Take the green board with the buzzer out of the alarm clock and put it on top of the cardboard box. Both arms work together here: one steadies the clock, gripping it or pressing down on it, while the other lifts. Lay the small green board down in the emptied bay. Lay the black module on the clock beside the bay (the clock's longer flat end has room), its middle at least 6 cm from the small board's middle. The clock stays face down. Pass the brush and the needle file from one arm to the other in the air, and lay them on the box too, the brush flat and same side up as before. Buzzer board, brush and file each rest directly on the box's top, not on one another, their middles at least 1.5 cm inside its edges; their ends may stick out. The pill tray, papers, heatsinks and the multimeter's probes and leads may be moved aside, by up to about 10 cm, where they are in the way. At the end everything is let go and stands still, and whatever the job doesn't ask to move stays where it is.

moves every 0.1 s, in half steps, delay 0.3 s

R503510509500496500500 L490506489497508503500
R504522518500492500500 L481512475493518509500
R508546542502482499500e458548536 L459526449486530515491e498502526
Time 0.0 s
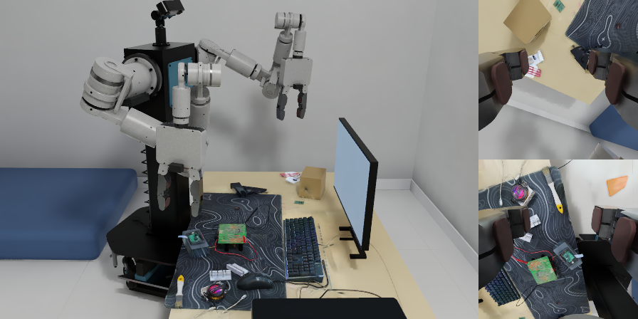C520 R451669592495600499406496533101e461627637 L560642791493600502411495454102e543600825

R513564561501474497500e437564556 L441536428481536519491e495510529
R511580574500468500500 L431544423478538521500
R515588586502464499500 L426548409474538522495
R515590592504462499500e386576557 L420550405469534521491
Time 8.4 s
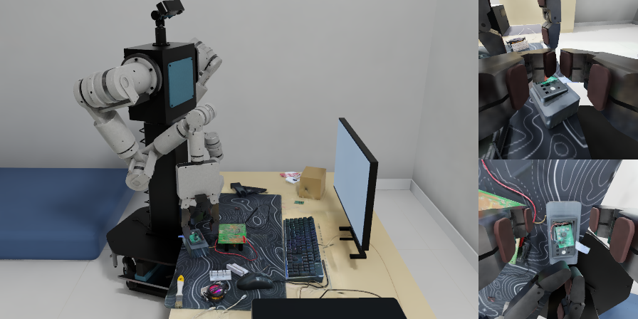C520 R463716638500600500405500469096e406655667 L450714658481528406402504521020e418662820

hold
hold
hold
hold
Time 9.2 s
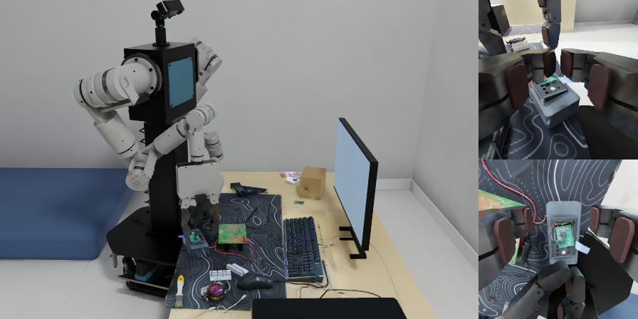C520 R463716638500600500405500469096e406655667 L450714658481528406402504521021e418662820

hold
hold
hold
hold
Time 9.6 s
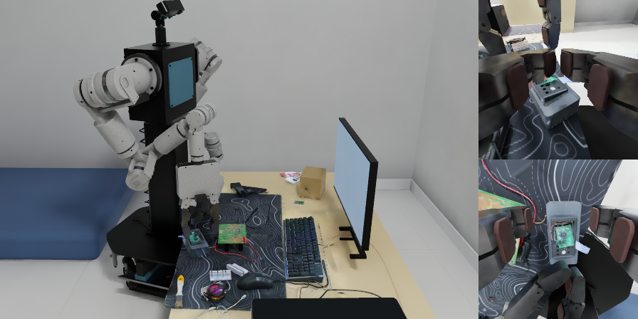C520 R463716638500600500405500469096e406655667 L450714658481528406402504521020e418662820

hold
hold
hold
hold
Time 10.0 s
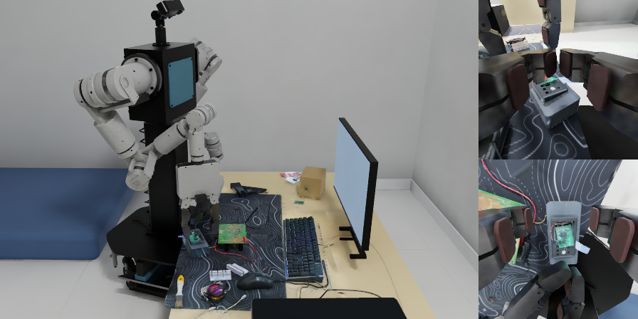C520 R463716638500600500405500469096e406655667 L450714658481528406402504521020e418662820

hold
hold
hold
hold
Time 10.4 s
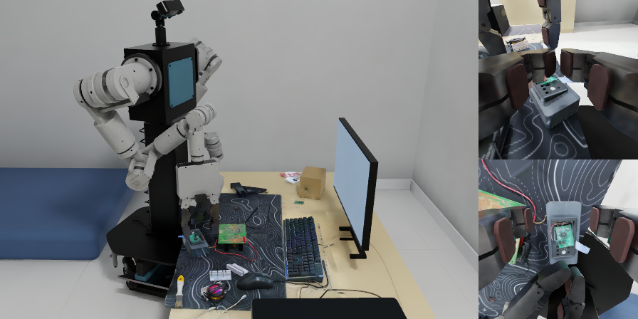C520 R463716638500600500405500469096e406655667 L450714658481528406402504521021e418662820

hold
hold
hold
hold
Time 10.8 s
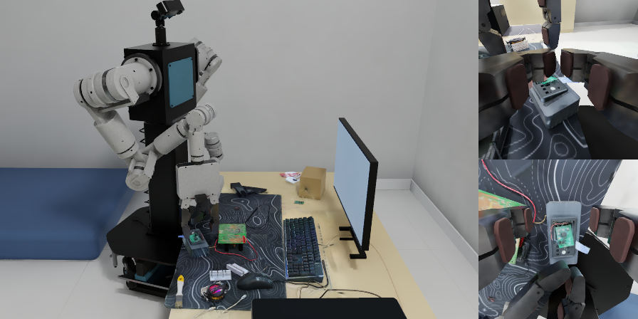C520 R463716638500600500405500469096e406655667 L450714658481528406402504521020e418662820

hold
hold
hold
hold
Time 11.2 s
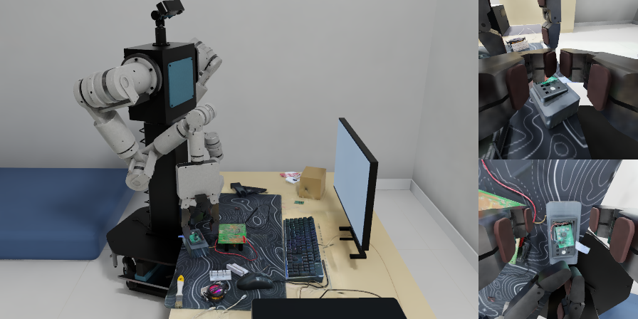C520 R463716638500600500405500469096e406655667 L450714658481528406402504521020e418662820

hold
hold
hold
hold
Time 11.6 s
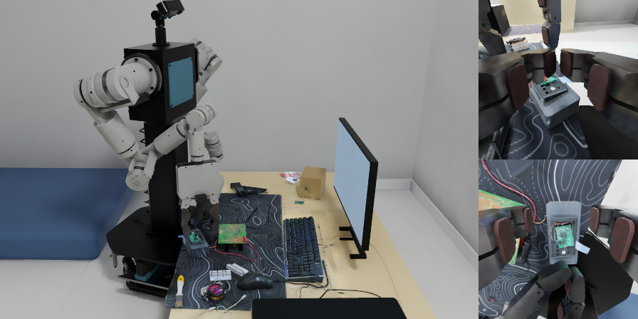C520 R463716638500600500405500469096e406655667 L450714658481528406402504521021e418662820

R499514498
R498526494
R494538489501500502493 Le523508524
R493546487501500502493 Le530512530
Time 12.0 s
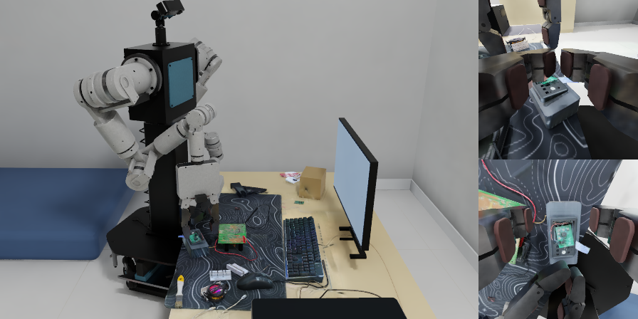C520 R463716638501600500405500469096e406656667 L450714658481528406402504521020e419662821

R493546492
R495542498
R496534501500500500495 L500506494
R496528501500500500495e484496514 L499514490e536512519
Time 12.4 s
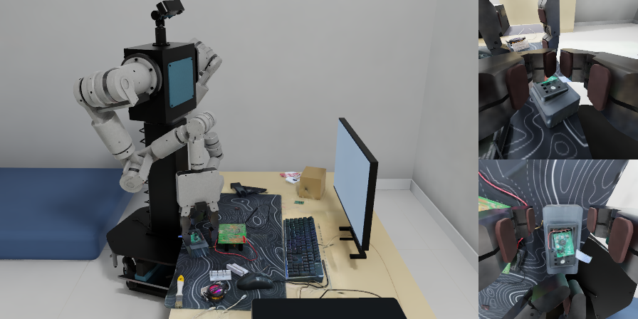C520 R462724636500600500405500469089e402657666 L450714658481528406402504521020e422663823

R500500500 L500500500
R500500500 L500500500
R496492499 L501500496
R500496500
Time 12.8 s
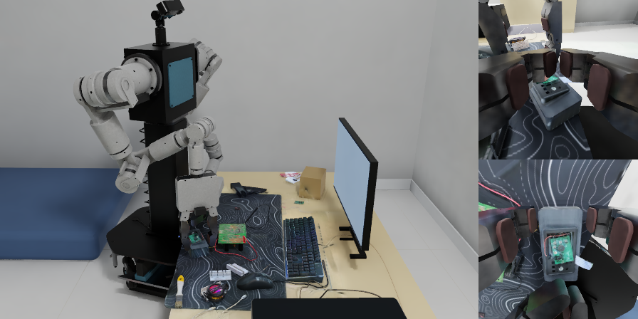C520 R462728635500600500405500469084e399658666 L450715657482527406402504520020e424664824

hold
Le490496495
Le490496495
hold
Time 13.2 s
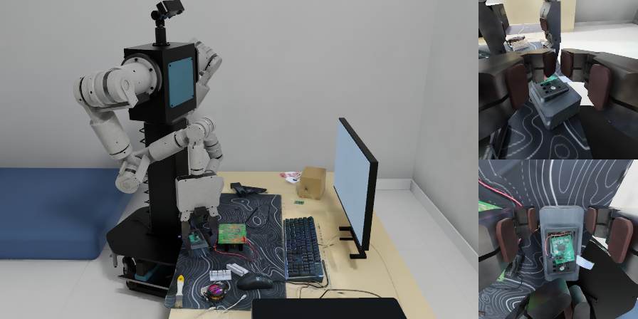C520 R462728636500600500405500469084e399658666 L450716657481528406402504521021e425664825

hold
hold
hold
hold
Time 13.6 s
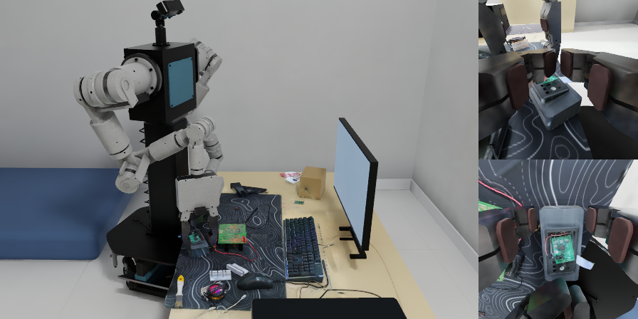C520 R462728636500600500405500469084e399658666 L450716657481528406402504520020e424664824

hold
hold
hold
hold
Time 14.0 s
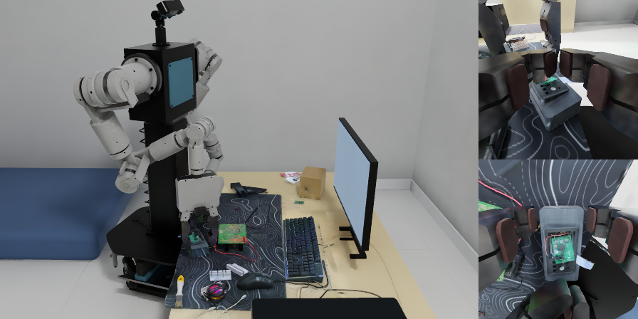C520 R462728636500600500405500469084e399658666 L450715656481527406402504521020e424664824

hold
hold
hold
hold
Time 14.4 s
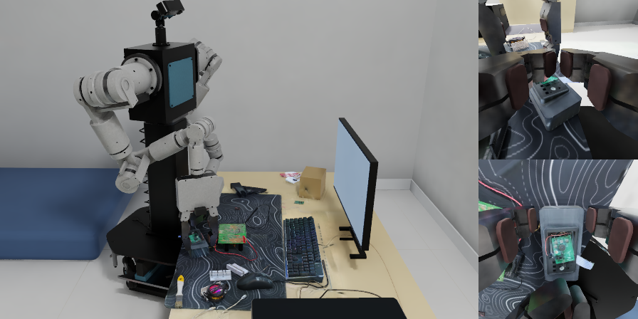C520 R462728636500600500405500469084e399658666 L450715656481527406402504521021e424664824

hold
hold
hold
hold
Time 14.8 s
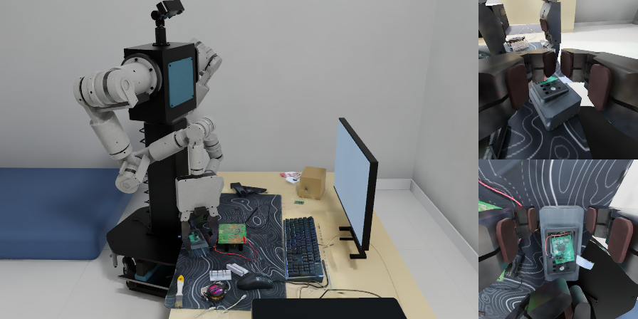C520 R462728636500600500405500469084e399658666 L450715656481527406402504521020e424664824

hold
hold
hold
hold
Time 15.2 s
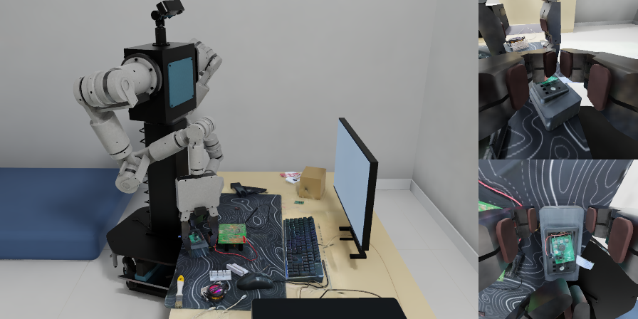C520 R462728636500600500405500469084e399658666 L450715656481527406402503521020e424664824

hold
hold
hold
hold
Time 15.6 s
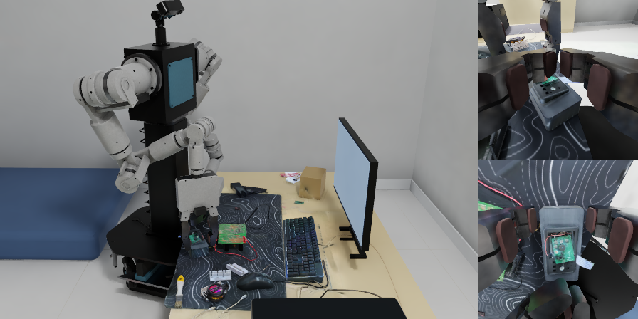C520 R462728636500600500405500469084e399658666 L450715656481527406402503521020e424664824

hold
hold
hold
hold
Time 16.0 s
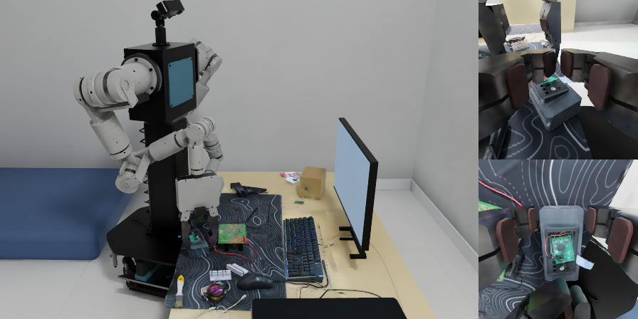C520 R462728636500600500405500469084e399658666 L450715656481527406402503521021e424664824

hold
hold
hold
hold
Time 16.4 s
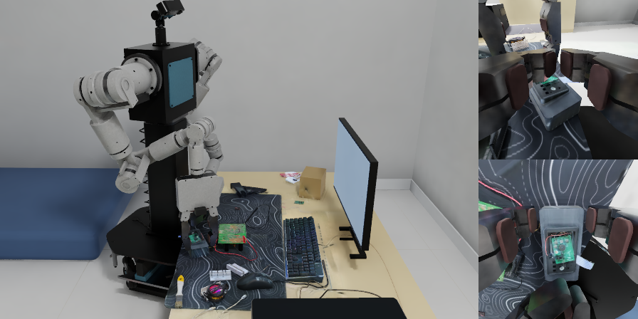C520 R462728636500600500405500469084e399658666 L450715656481527406402503521020e424664824

hold
hold
hold
hold
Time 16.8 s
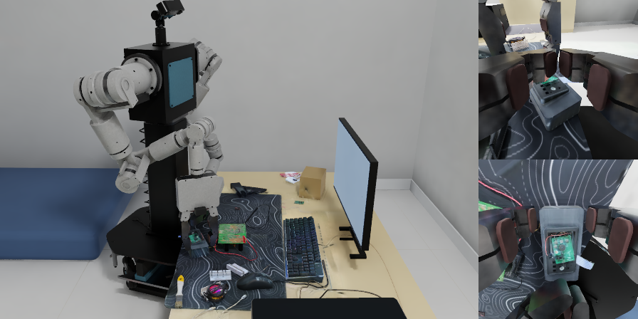C520 R462728636500600500405500469084e399658666 L450715656481527406402503521020e424664824

hold
hold
hold
hold
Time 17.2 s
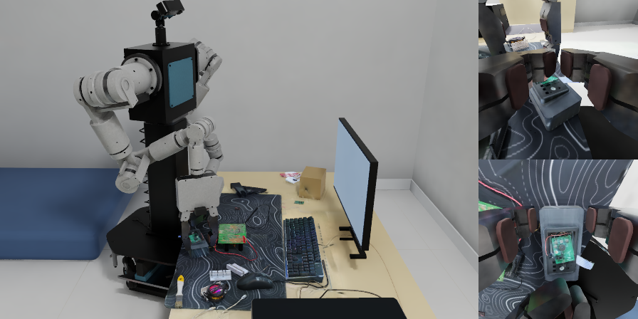C520 R462728636500600500405500469084e399658666 L450715656481527406402503521021e424664824

hold
hold
hold
hold
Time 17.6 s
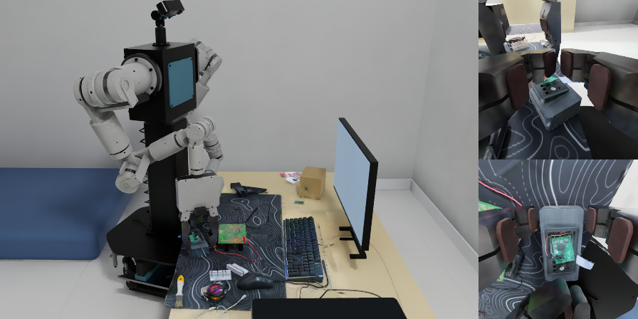C520 R462728636500600500405500469084e399658666 L450715656481527406402503521020e424664824

hold
hold
hold
hold
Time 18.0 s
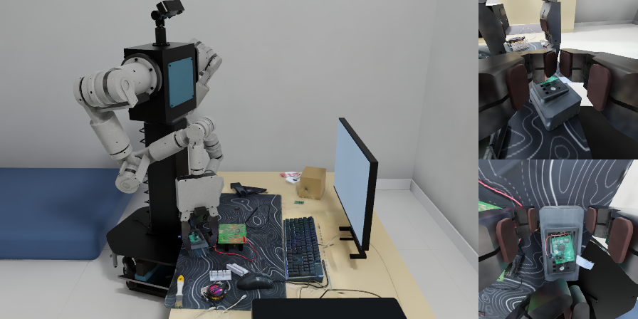C520 R462728636500600500405500469084e399658666 L450715656481527406402503521020e424664824

hold
hold
hold
hold
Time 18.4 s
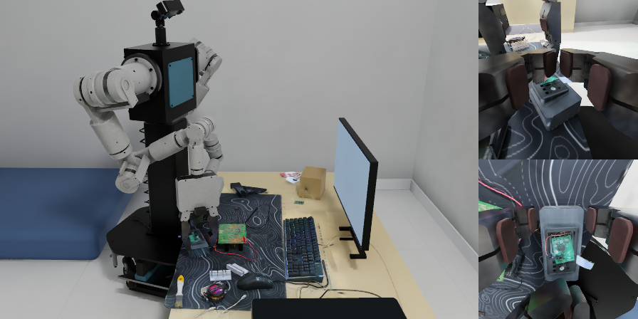C520 R462728636500600500405500469084e399658666 L450715656481527406402503521020e424664824

hold
hold
hold
hold
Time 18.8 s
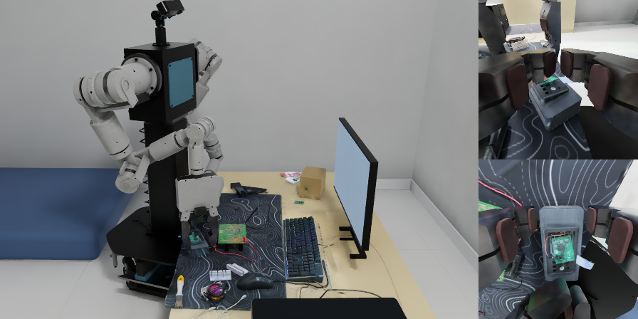C520 R462728636500600500405500469084e399658666 L450715656481527406402503521021e424664824

hold
hold
hold
hold
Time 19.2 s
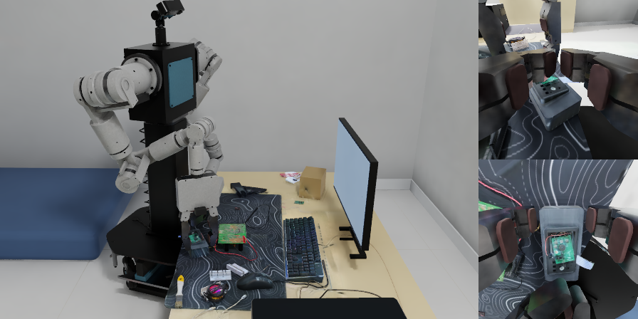C520 R462728636500600500405500469084e399658666 L450715656481527406402503521020e424664824

hold
hold
hold
hold
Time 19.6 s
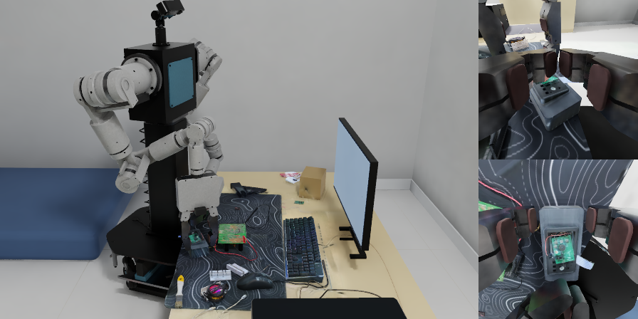C520 R462728636500600500405500469084e399658666 L450715656481527406402503521020e424664824

hold
hold
hold
hold
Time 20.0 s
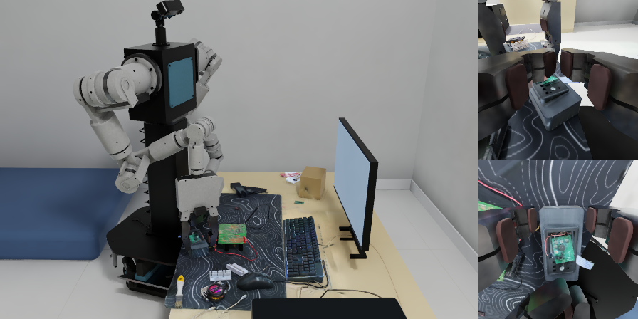C520 R462728636500600500405500469084e399658666 L450715656481527406402503521021e424664824

hold
hold
hold
hold
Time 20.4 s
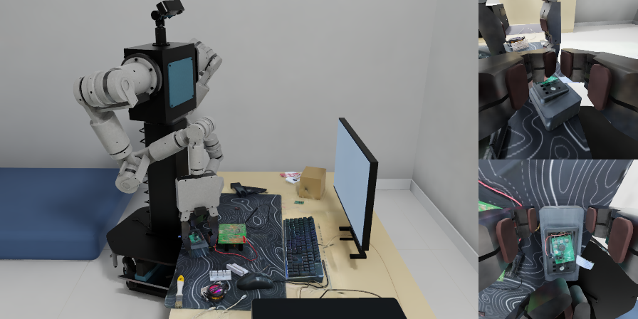C520 R462728636500600500405500469084e399658666 L450715656481527406402503521020e424664824

hold
hold
hold
hold
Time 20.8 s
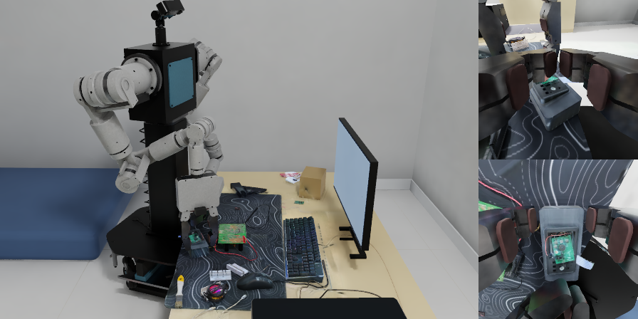C520 R462728636500600500405500469084e399658666 L450715656481527406402503521020e424664824

hold
hold
hold
R500500500500500500495
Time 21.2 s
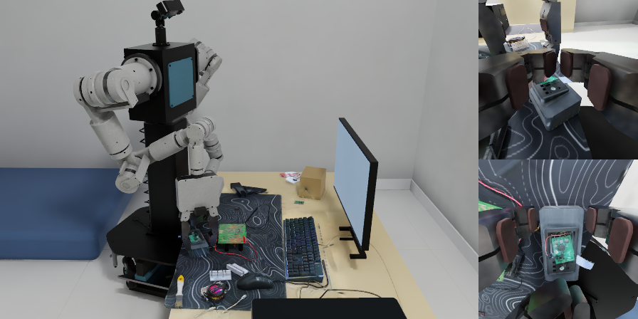C520 R462728636500600500405500469084e399658666 L450715656481527406402503521021e424664824

R500502500500500500495
R500504500
R498504501 Le519506519
R497506499 L499506496e526508519
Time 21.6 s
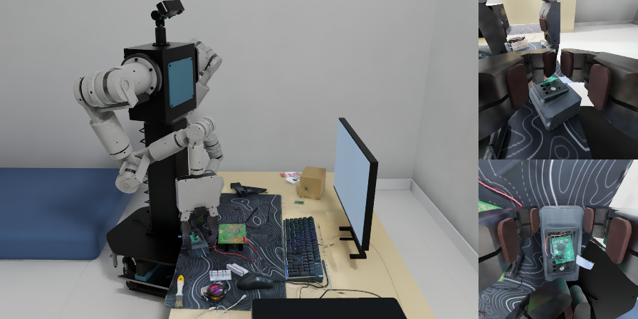C520 R462728636500600500405500469078e399658666 L450715656481527406402503521020e424664824

R499508498e498494511 L495514493
R498508501500500500494e498494513 L497516491498498501500
R499504504500500500494 L497518491
L497518491
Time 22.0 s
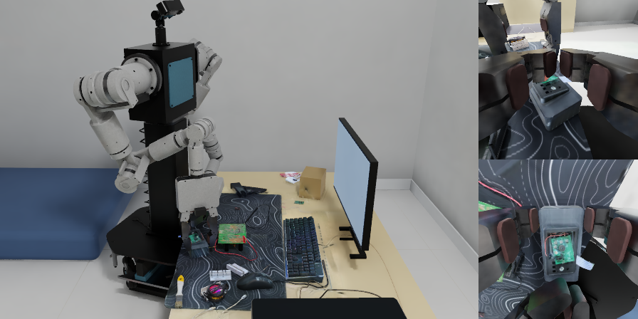C520 R462729635500600500405500469079e398658666 L450716656481528406402504520020e427664826

R500502500 L499514490e527508503
R500502500500500500494 L500508494e527506510
R500502500500500500495
hold
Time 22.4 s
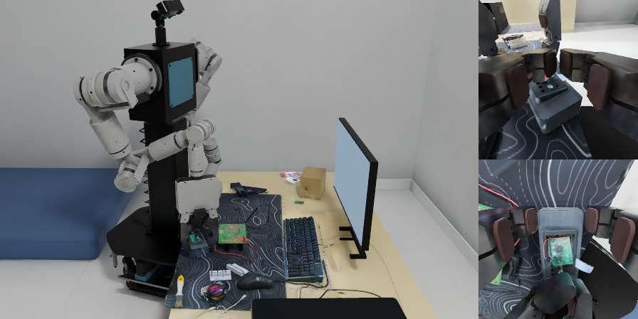C520 R461729635500600499405500469074e398657667 L449720654482527405402504520020e428665825

hold
hold
hold
hold
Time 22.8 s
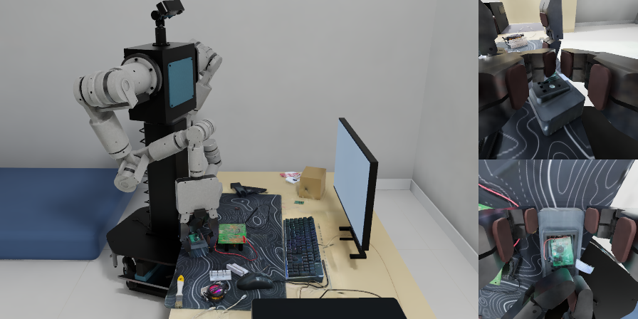C520 R461730635500600499405500469069e398657667 L449720653482527405402504520021e431666826

hold
hold
hold
hold
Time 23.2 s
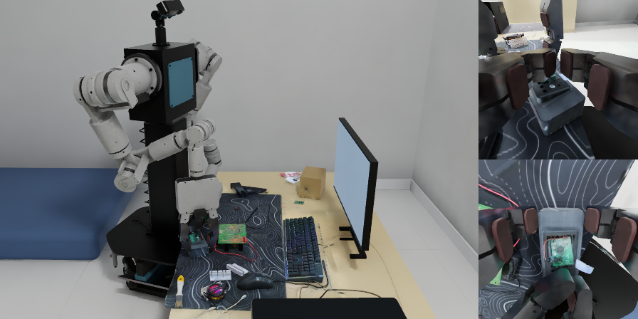C520 R461730635500600499405500469068e398657667 L449720653482527405402504520020e431666826

hold
hold
hold
hold
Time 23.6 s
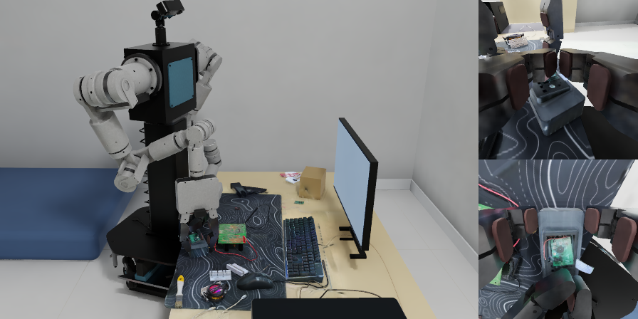C520 R461730635500600499405500469068e398657667 L449720653482527405402504520020e431666826

hold
hold
hold
hold
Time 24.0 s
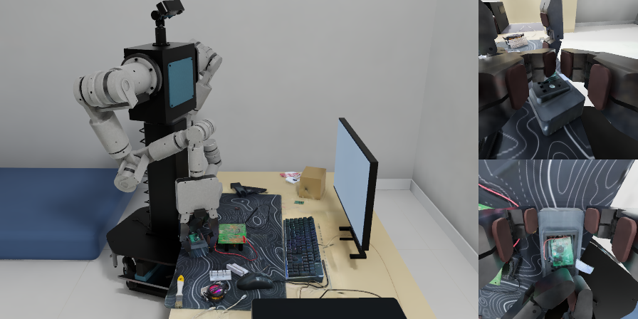C520 R461730635500600499405500469068e398657667 L449720653482527405402504520021e431666826

hold
hold
hold
hold
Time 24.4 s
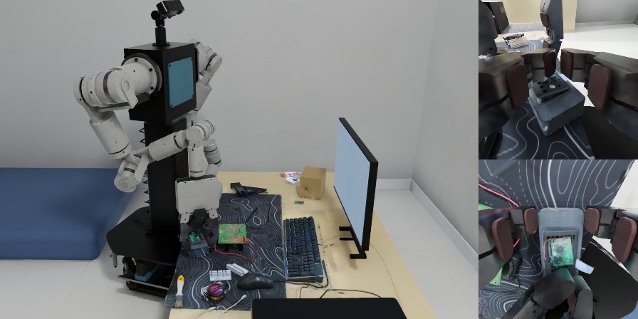C520 R461730635500600499405500469068e398657667 L449720653482527405402504520020e431666826

hold
hold
hold
hold
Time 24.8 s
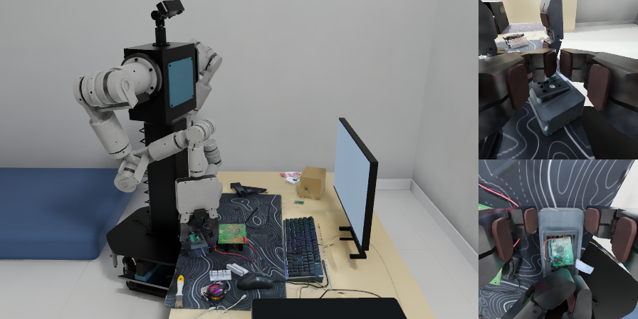C520 R461730635500600499405500469068e398657667 L449720653482527405402504520020e431666826

hold
hold
hold
hold
